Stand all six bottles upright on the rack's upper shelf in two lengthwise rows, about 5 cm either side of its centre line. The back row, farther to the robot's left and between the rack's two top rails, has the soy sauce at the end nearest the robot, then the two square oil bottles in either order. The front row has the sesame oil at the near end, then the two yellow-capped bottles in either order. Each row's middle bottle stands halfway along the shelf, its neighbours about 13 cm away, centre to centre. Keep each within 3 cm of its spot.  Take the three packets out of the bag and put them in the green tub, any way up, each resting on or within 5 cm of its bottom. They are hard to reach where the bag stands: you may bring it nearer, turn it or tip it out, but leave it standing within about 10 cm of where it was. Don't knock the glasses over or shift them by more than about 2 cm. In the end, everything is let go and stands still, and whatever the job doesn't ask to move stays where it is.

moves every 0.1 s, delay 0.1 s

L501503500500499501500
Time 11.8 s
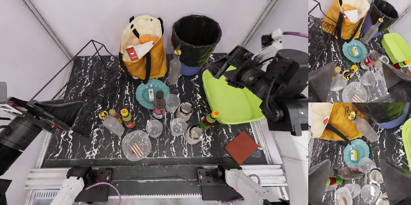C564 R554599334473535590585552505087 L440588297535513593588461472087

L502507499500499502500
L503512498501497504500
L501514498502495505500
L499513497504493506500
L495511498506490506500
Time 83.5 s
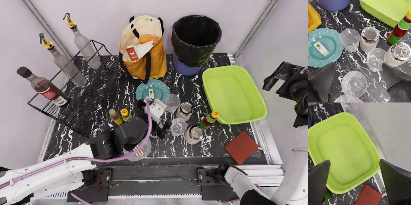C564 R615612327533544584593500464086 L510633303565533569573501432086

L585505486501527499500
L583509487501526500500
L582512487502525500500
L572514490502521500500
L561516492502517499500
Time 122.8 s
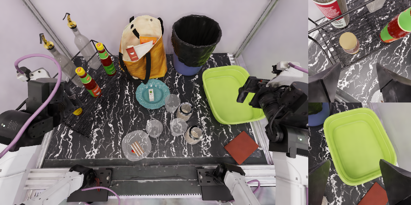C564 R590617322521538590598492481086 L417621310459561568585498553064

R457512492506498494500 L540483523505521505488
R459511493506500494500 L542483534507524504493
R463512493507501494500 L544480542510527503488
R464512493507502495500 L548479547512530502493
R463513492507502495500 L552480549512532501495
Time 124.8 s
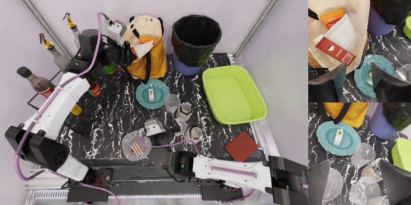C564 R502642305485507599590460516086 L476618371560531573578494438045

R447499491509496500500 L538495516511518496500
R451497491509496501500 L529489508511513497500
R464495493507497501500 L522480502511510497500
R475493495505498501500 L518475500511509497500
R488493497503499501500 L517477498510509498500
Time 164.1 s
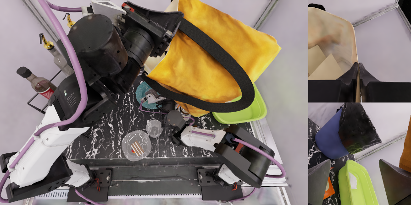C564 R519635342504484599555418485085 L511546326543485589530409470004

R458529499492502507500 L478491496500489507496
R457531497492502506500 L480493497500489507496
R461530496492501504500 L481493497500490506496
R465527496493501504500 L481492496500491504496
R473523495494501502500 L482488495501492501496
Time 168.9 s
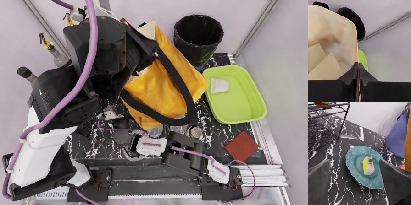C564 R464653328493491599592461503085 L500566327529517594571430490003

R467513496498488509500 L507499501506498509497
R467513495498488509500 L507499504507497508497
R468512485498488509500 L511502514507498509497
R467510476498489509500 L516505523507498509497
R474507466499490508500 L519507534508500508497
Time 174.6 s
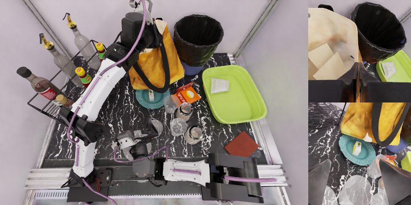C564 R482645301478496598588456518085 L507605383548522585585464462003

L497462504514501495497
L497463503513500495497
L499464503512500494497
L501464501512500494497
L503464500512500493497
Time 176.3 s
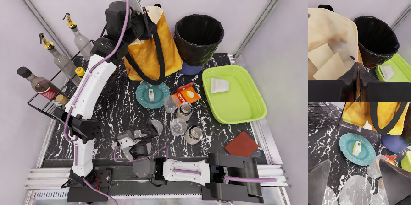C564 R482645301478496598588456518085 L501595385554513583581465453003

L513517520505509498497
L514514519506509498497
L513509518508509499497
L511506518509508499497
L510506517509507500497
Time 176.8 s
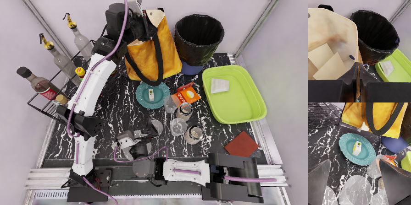C564 R482645301478496598588456518085 L501599387560515578578466447003

L509507515508507500497
L509507514508508500497
L509506514508508500497
L508507515509508500497
L507508515509507501497
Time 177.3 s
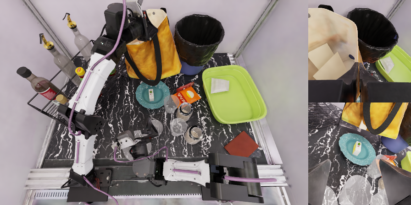C564 R482645301478496598588456518085 L502600387565514575574468441003

L507509515509507501497
L508510515509507501497
L508510515509508501497
L507511516509508502497
L507512516510508502497
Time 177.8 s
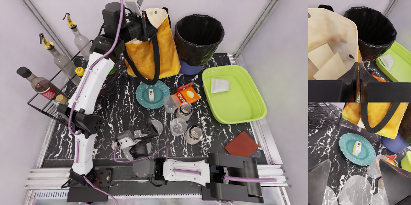C564 R482645301478496598588456518085 L502600386569514571571471436003

L506512516510507502497
L506514515509507502497
L507515514509508502497
L506517515509507502497
L506519515509507501497
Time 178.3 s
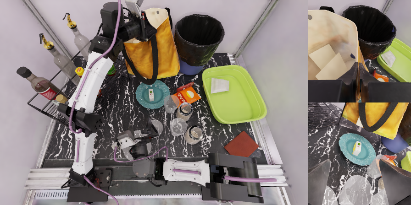C564 R482645301478496598588456518085 L501601386573514567568476431004

L506521516509506501497
L505517514509506501497
L502508510510505500497
L501499509511505498497
L501504510509504498496
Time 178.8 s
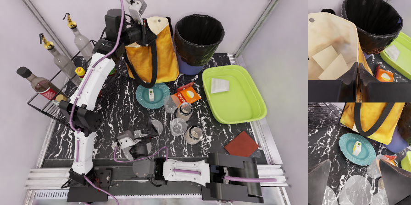C564 R482645301478496598588456518085 L501610389575517564566478429004

L497510511505501499496
L494512510
L493515510501498499496
L493514509
L495514508
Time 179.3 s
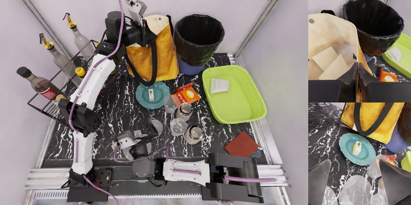C564 R482645301478496598588456518085 L501611390576513564565480427004

L495514509
L495514509
L495514508
L495514508
L496513508
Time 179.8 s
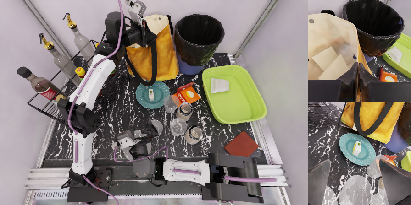C564 R482645301478496598588456518085 L501611390576513564565481427004

L497512508
L497511507
L499511506
L500510505
L501510504
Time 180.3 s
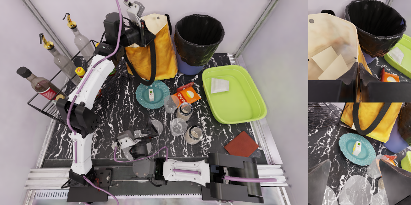C564 R482645301478496598588456518085 L499611391575512565566481427004

L502509503
L502509503
R505502508498499502483 L502509503
R510504516496499504483 L502508502
R520508531492498509470 L502508502
R528507543488496514482 L502508502
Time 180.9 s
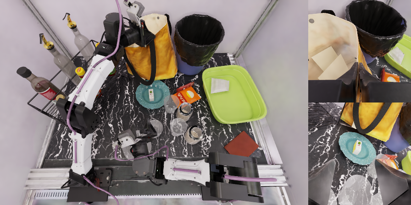C564 R482646302478498598587455518070 L499611391575512565566481427004

R531506550485495518469 L502508502
R529508550483493521481 L502508502
R525513547482492520469 L502508502
R523519545481491519482 L502507502
R522520544480491519470 L502507502
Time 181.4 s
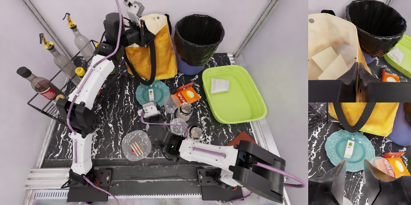C564 R498649325480510597594475522024 L499611391575511565566481427004

R521518544481492520482 L501507502
R519514545482493520489 L501506501
R516508546483493521500 L500505500
R511506550485494522500 L500503500
R509510552486495521500 L500502499
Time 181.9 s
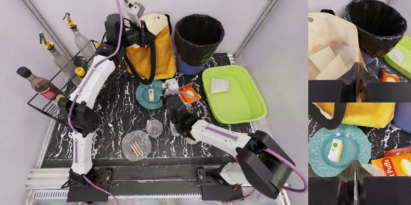C564 R512658346477528593597498525000 L500613392575511565566480427003

R503517550488495519500 L500502499
R497518548491495517500
R488509540496495514500
R483500534500496511500
R481490528503497508500
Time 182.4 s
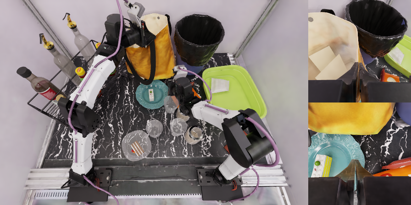C564 R518669364473539588596517522000 L500613392575511565566480427003

R482484526504497507500
R485484524504498506500
R488487521504499505500
R489491516503499504500 L500502499500500501497
R491493513502499503500 L500502499
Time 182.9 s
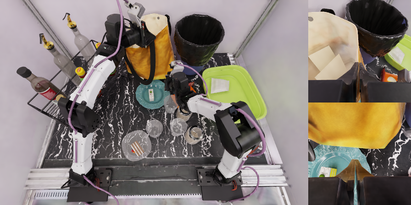C564 R513669371469538587595521525000 L500613392575512565566480427003

R491492512502499503500 L501503499501500502497
R491490512503500503500 L501505499
R491490513503500503500 L501507500502500502497
R492492513503500503500 L502508500502500502497
R492493515503500503500 L501508501503499502497
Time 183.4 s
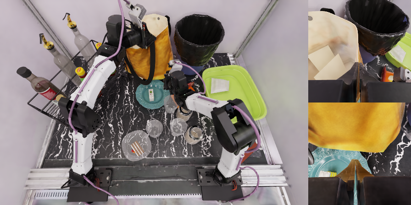C564 R512670373469538587595521525000 L500615392575513565566482427003

R492493516503500503500 L500506502504499502498
R491492518503500503500 L499506501504498502498
R492492518503500504500 L500507500504498503498
R492492518503500503500 L500508498504498503498
R492493517503500503500 L499507496503498503498
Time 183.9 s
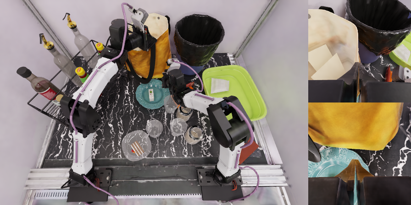C564 R510672377469538587595521525000 L501619393575512565566486426002

R491493517503500503500 L496506496503498502498
R492492516503500503500 L496506496503498502498
R492492516502499503500 L495506495504498502498
R493492516502499503500 L494506495504497502498
R493491515502500503500 L494505495504498502498
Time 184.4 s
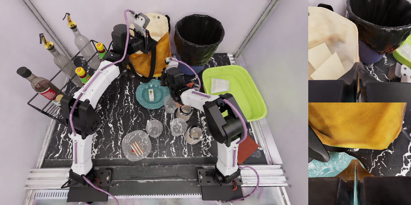C564 R508673381469537587595521525000 L502623393574510566567491426002

R494492514502500503500 L494503495503498501498
R495493513502500503500 L494501495503498501498
R495492514502500503500 L494500494503498501498
R495492514503500503500 L493500495504498501498
R495491515503500503500 L493501495504498501498
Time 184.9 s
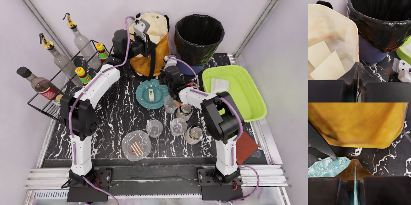C564 R506674384468538587594521525000 L501626393574508567568495427002

R495491515503500503500 L493502496504498501498
R496491516502500503500 L492504497504498501498
R496491514502500503500 L492506497503498502498
R496491512502500503500 L492508497503498502498
R497492509502500503500 L492507497502498503498
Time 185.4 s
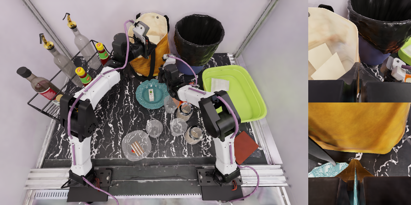C564 R505674387468537587594521525000 L501626392573503568568497427002

R497491508502500503500 L492507497501498503498
R497491507502500503500 L493507498499498503498
R497490507503500503500 L493508498499498503498
R497489507503500503500 L492508498499498504498
R498490506503500503500 L493508498498498503498
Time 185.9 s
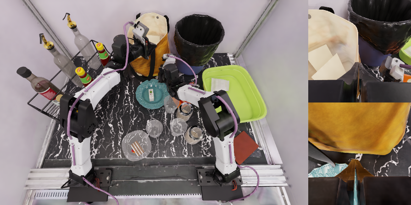C564 R505675388468537587594521525000 L501626392573501568568499427003

R499492505502500502500 L494507499498498503498
R500494503 L495507500497498502498
R499496502 L496507500497499502498
R499498501 L497507500497499501498
L497507501497499501498
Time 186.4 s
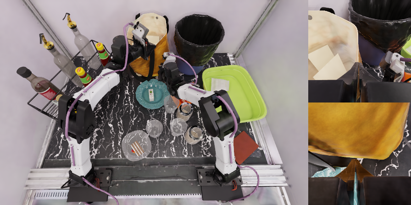C564 R504673389468536588594523525000 L500626391573502569569502427003

L498507501496499501498
L498507501497499501498
L498506501497499500498
L498506501497499500498
L499506501497499500498
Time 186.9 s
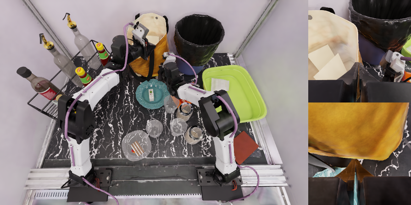C564 R504672389468535588594523525000 L499626391573502569569502427003

L499506501497499500498
L499506501497499500498
L499506501
L499506501
L499505501
L499505501
L499505501
L500505501
L499505501
L500505501498500500540
L500505501498500500540
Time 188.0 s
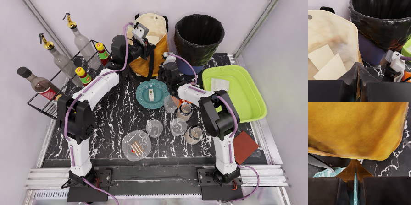C564 R504672390468535588594523525000 L499626391572503569569502428005

L500504501499500500537
L510497495501505499506
L516495492503507498500
L516494492503507498500
L515494493503506498500
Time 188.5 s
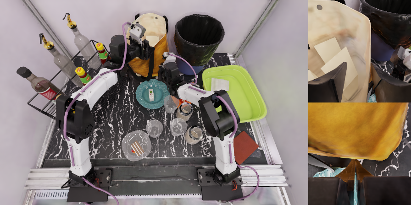C564 R504672390468535588594523525000 L495629394567507574574500432045

L511495495503505499500
R503495493 L508487494502504499500
R505489487 L503480495502503499500
R512482477498504500500 L496469493
R519475469496509499500 L489460490
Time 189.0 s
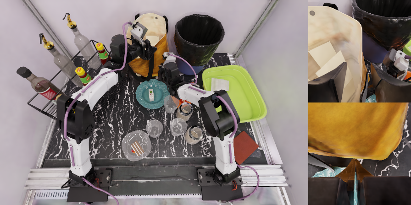C564 R505673389468536588594523525000 L498626392571504570570500429045

R525466469495516500500 L483457483499498500500
R528463474494522500500 L479453477
R528474476492525500514 L474454473499495500500
R531491475488527499513 L471462471499494501500
R532499477486529499525 L468478471496492502500
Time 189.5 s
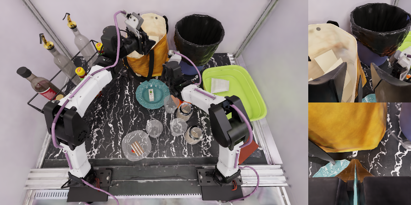C564 R512664382483540590597524508006 L495609385572501569569502428045

R533494479486530499514 L466493473493490503500
R532485482489530501524 L465502475492489503500
R532484481489530501515 L464504475492488504500
R533489479488530502511 L463502474492487503500
R533493478488530501500 L463499474493486503500
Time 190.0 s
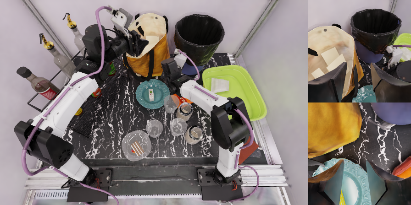C564 R520663379509553584594524475039 L488599371569501573573502431045

R533498477487530501500 L463498473493486503500
R534506476486530501500 L464501473493486503500
R535515476484530501500 L465504473492487503500
R537520475483530500500 L466508474491487503500
R538520474483530500500 L470511479491488503500
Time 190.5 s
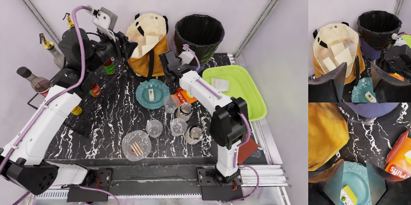C564 R526658376528562573579528446039 L478590358561501579579502439045

R541518474484531501500 L474515484491489503500
R543518474485531501500 L482520494491491503500
R542518474486531501500 L487525501491493503500
R539525475487527500500 L491527505492494503500
R536532476487524500500 L493526506492495503500
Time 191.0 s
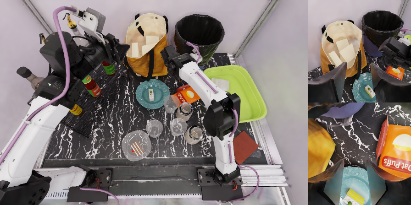C564 R534662374542574554555526421039 L473586352556502583583501444045

R529535478489517498500 L493524505493496503500
R522533482491511497500 L493522505494496503500
R514524484493506497500 L494520505494496503500
R511518484494503496500 L495515504496497502500
R509513486494502496500 L496507503
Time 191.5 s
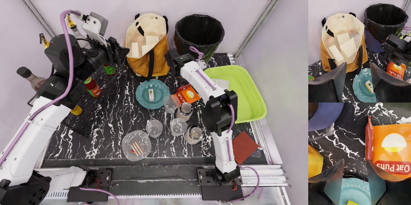C564 R541670372548577542541522412039 L472591352553508584585500447045

R509510487495502496500 L498503503
R509508487495501496500 L499501502
R509508487494501496500
R508507488495501496500
R507502491497501497500
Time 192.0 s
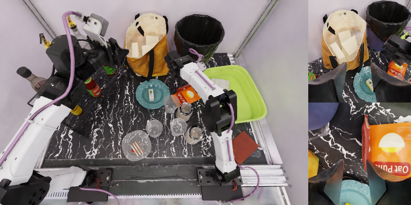C564 R541673370549578540541520411039 L471593353552509585585499448045

R506501493497501498500
R505499495
R504495499
R503495501
R502495502
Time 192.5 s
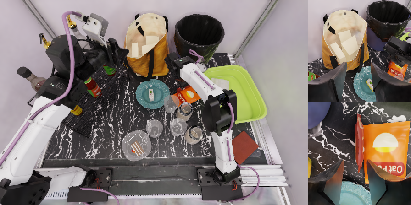C564 R543674368550578537541516410039 L471593353552509585585499448045

R501495503
R500495503
R499495503
R499495503
R499495503
R499496502
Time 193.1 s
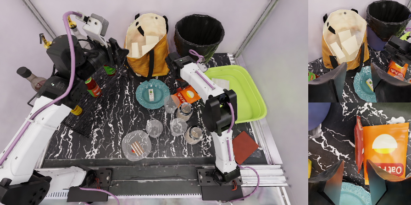C564 R543674368551578537540516410039 L471593353552510585585499448045

R499497501
R499498501
hold
hold
hold
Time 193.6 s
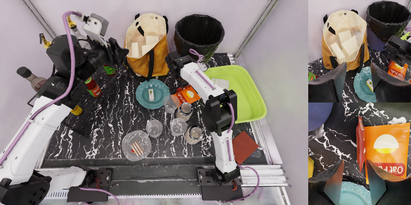C564 R543673369550578538540517410039 L471593353552509585585500448045

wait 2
R503508501500499499500
R506515502499499499500
R510525504498498498500
R514533505496497498500
R512536505496497498500
R509538505497497498500
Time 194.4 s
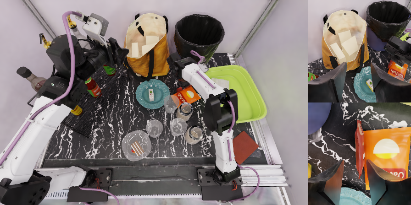C564 R546677370551577537540517410039 L471593353552509585585500448045

R504538503496497499500
R502539501496497499500
R501537500496497499500
R502536498495497499500
R502532497495498499460
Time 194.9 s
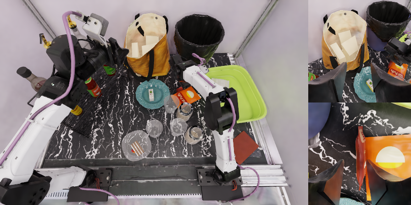C564 R548682372551577539541518411039 L471593353552509585585500448045

R501529497495498499460
R501527495495498499473
R501527494494498499500
R501527494494498499500
R501525494494498499500
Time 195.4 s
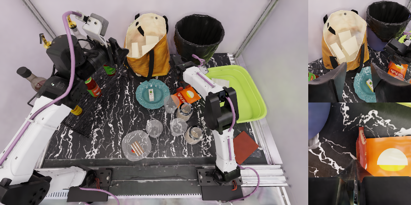C564 R548683373551577540541519411000 L471593353552509585585500448045

R501523494494498499500
R501517495495499499500
R501514495496499499500
R501513494496499500500
R501512494496500500500
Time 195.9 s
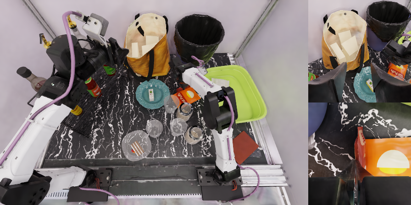C564 R548686373551577539543517411000 L471593353552509585585500448045

R501512494496500500500
R501512493496500500500
R501512493496500500500
R501507493494500500500
R501502492493500500500
R501498492492500499520
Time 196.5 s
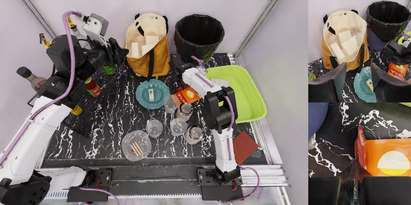C564 R548686373551576540543517411000 L471593353552509585585500448045

R500494493492500500520
R501495492492500500531
R502497489492500500515
R501498489494500500510
R500499490495500501500
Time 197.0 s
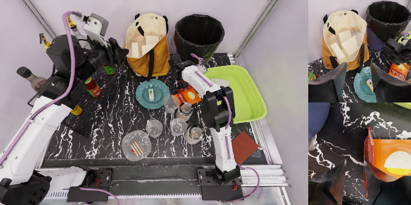C564 R548685374552577537543514411032 L471593353552509585585500448045

R499498492496500501500
R499498493496500501500
R498503495496500501500
R498508498
R498513500498500500500
